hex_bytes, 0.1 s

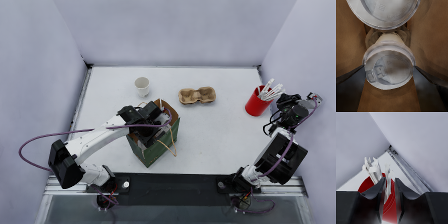R 560 755 543, 44 4 90, 77 49 -40, 16. L -97 814 337, 22 96 15, 67 -4 -74, 77. Camera 965, 0 86 52, 100 1 0

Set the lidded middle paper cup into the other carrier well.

800800800800800800D517F77F4820800800800329
